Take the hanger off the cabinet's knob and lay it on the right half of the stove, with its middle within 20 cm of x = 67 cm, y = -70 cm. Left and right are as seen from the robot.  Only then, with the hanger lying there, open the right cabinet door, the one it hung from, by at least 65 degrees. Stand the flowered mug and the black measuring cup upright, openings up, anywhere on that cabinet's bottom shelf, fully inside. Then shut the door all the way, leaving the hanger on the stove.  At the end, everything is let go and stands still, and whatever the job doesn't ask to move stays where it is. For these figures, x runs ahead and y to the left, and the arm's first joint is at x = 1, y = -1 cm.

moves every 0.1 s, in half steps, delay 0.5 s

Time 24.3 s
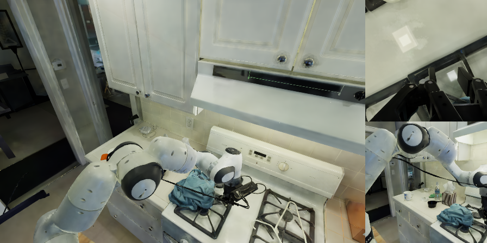C532 R562717389506599487413499451032e462600349

R372418529520530509500
R369418535523532509500
R360410546524536510500
R355402559525536508500
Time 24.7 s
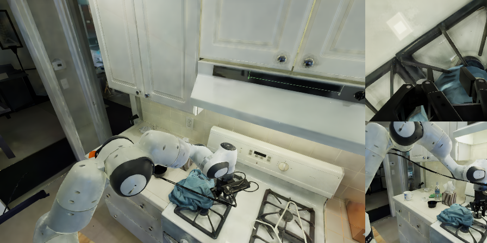C532 R551709396501600496407500464037e456592346

R387426539520526505500
R389426540521526503500
R390428545522526501500
R381420558524530502500
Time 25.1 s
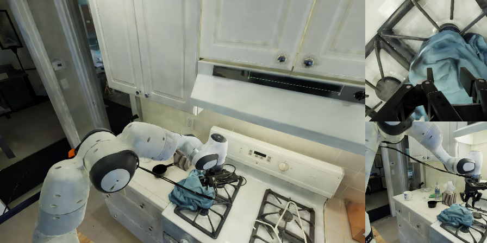C532 R536698404498600505403499478037e446583342

R372410569525530501500
R369406574525530501500
R372404573523530500505
R374408573523530500505
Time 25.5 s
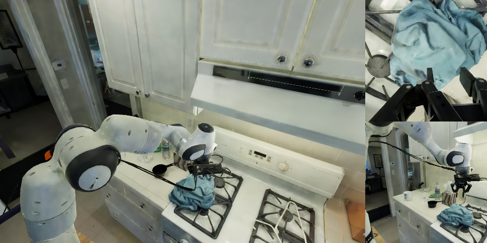C532 R522685414498599514400499490037e435576337

R382410572523530500505
R384414572523528500500
R389414572522528499500
R393416572521526496500
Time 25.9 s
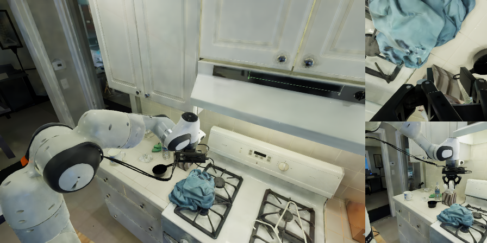C532 R507672427501597523400500504038e426571332

R398416572519526495500
R401416574517524494500
R405416576517524494500
R411414582517524494500
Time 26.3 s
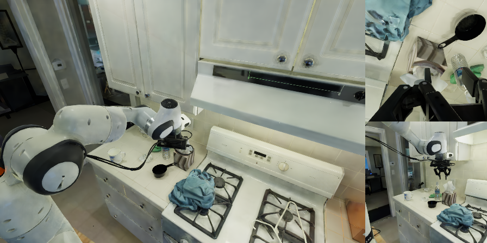C532 R490658442505594533401499517043e418568327

R413414586516524493500
R414414589516524493500
R415414594515522495500
R417418600515522495500
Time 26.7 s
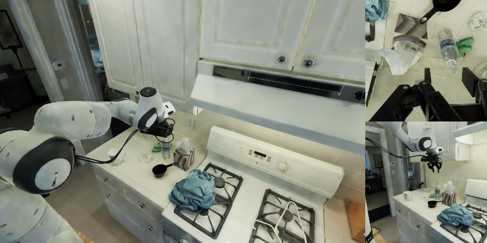C532 R474645456512590541404499529043e412567325

R419422603512522495505
R421424604512522495505
R428430599509520496500
R434436593508518498500
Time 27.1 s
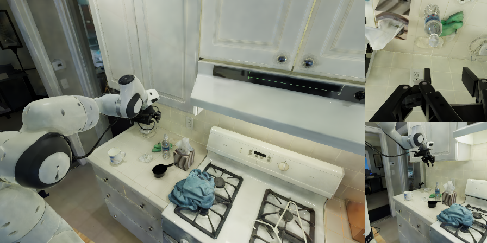C532 R459631469521586547408500539043e410567326

R460460565503512499500
R484484539500508500500
R501500519
R506508506
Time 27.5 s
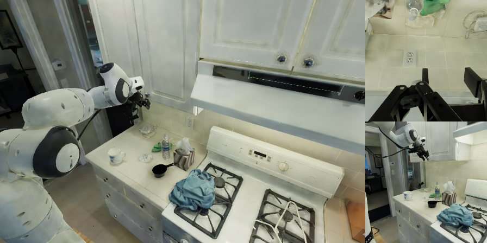C532 R445617484529580552413500549049e411569332

R503510499
R500508496
R499506495
R498504496
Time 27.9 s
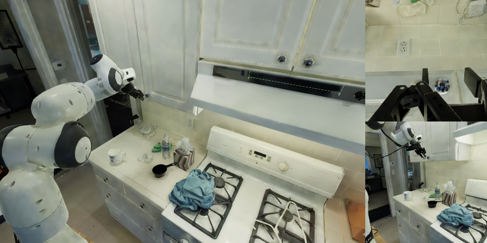C532 R438610493533578553416499554048e412571340

hold
hold
hold
hold
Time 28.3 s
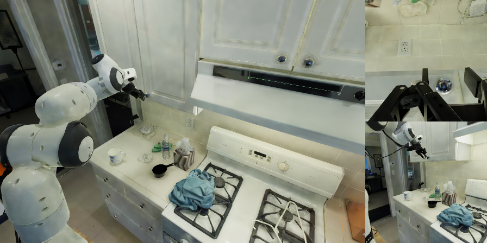C532 R439610494533579552416499554048e413572341

hold
hold
hold
R513504521
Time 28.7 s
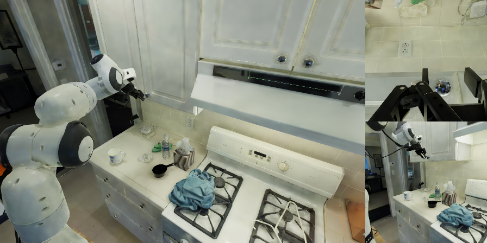C532 R438611494533579551416500554048e413572341

R527508546
R534510557
R534512564
R527510557
R520506549
R515500539
R511496529
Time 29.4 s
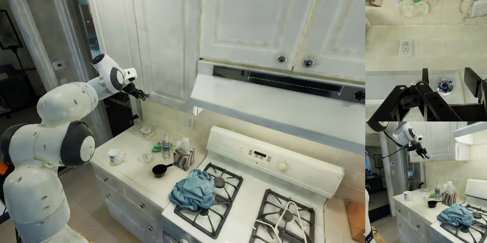C532 R441611496534579551416501555048e414573343

R510496522
R508496518
R507498516
R508498514
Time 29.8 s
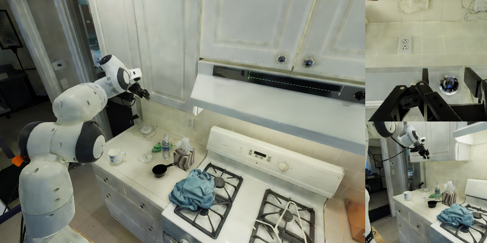C532 R445613503534579551417500555048e417576350

R506498513
R507498511
R506498510
R505498507
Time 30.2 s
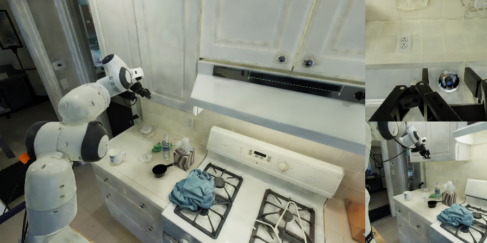C532 R446613506534579551417499556048e418578353

R504498505498496499460
R502498504498496499460
R503498502498496499460
R502498501498496499463
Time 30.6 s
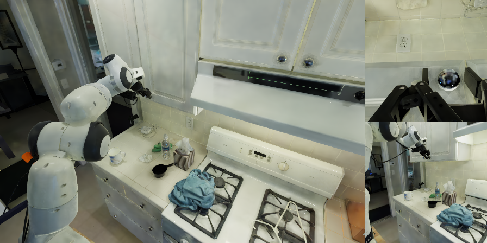C532 R446613507534579551417499556048e419579355

R504500500498496499470
R504500500498496499470
R504500500498496499470
hold
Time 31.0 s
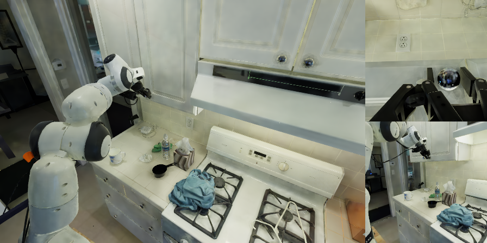C532 R447613508534579551417499556033e419580355

hold
hold
hold
R492500482502494501490
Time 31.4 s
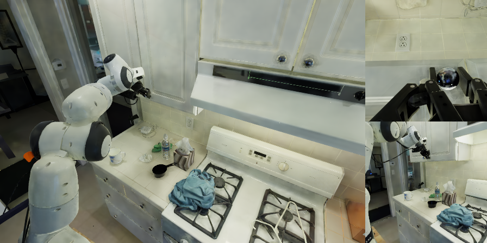C532 R447613508534579551417500555030e419580356

R481500461502488501490
R469500434502478501490
R459500407502472501490
R451500386502468501490
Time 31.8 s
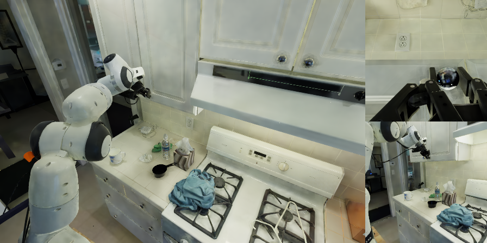C532 R447613508534579551416501554030e419580356

R457500394503476499490
R461500387504476498490
R464500382505476496490
R467500374504472498490
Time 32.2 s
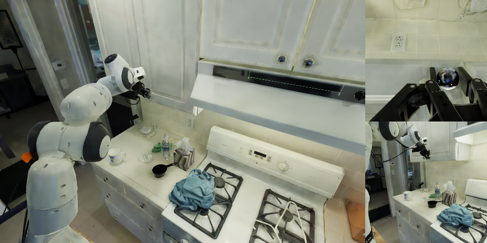C532 R445613506529580553412500548030e418578353

R475500388505478496490
R480498387505478496490
R485498383505478496490
R487498375506476497490
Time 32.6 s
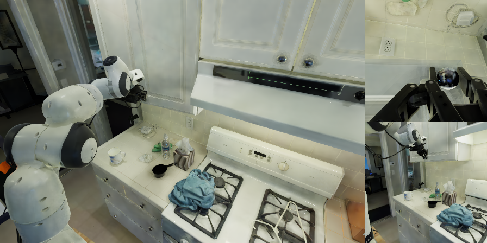C532 R440613495519580557405499533030e415572340

R492498391506482497490
R497498390506480497490
R501498387504480498490
R506498378504476498490
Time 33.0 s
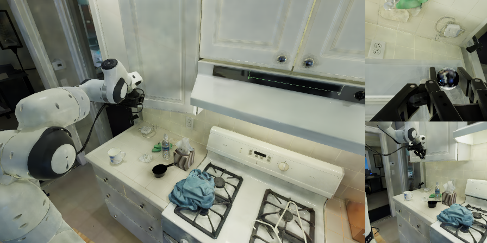C532 R436613483509580559402499517030e408568328

R510498372503474499490
R515498370503474499490
R522498371503474499490
R527498374503474499490
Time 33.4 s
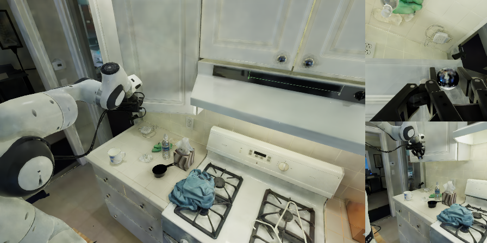C532 R434613471501580560400499502030e403566316

R532498377504474500490
R539498381504476500490
R541498385504476500490
R547498391504478500490
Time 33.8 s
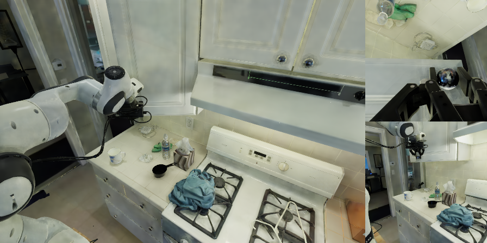C532 R435613456490580559401499485030e401567305

R550498395504478500490
R556498400504478500490
R558498404503478502490
R562498409503478502490
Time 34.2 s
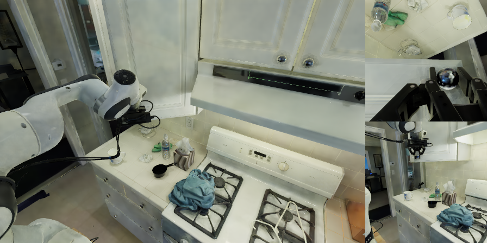C532 R438613441480580556406499467030e401568295

R565498413502478501490
R568498419500478500490
R568498424498478499490
R552500447496486500490
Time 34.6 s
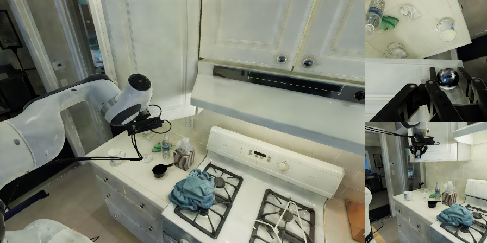C532 R444613426470580552413500450030e402570289

R547500455494488499490
R543500462492488498490
R542500464492488498490
R538500471492492498490
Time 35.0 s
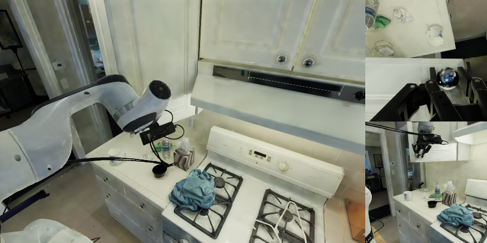C532 R453613413461577549423501437030e405570286

R533500475492494498490
R530500480492496498490
R526500483492498498490
R525500485492498498490
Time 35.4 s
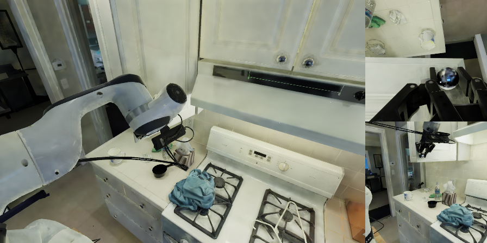C532 R459613406455577546430502429030e407570288

R524500486492498498490
R524500486492498498490
R523500488492500498490
R519500490492502498490
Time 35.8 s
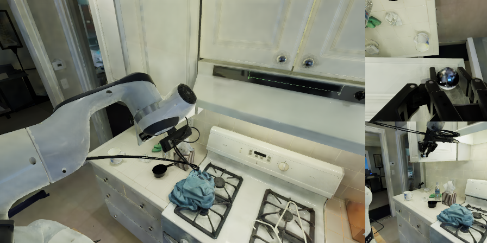C532 R463613402452577543435502424030e410569290

R513500494492504498490
R509500496492504498490
R507500500492506498490
R507500500492506498490
